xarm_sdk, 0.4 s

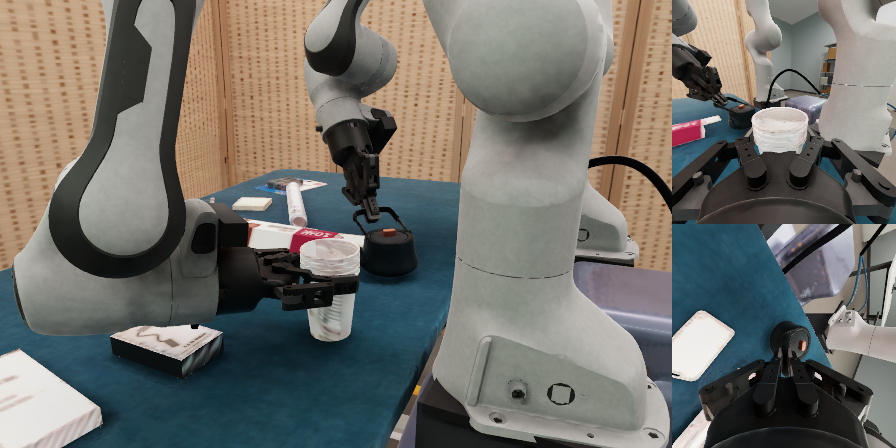R 266 -18 89, -50 41 -76, -58 49 65, 6. L 209 232 80, -57 -81 -13, -82 58 0, 71. Camera -56 749 325, 43 -85 -30, -89 -45 -1
right.set_servo_cartesian([265.7, -17.6, 89.1, 139.7, -0.3, -129.7])
right.set_gripper_position(61)
left.set_servo_cartesian([209.0, 232.2, 80.4, 179.9, -82.4, -125.3])
left.set_gripper_position(710)

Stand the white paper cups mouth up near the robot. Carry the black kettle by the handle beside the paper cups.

right.set_servo_cartesian([267.6, -16.0, 88.1, 139.9, 0.0, -130.0])
right.set_gripper_position(1)
left.set_servo_cartesian([209.1, 232.3, 80.3, 179.9, -82.3, -125.3])
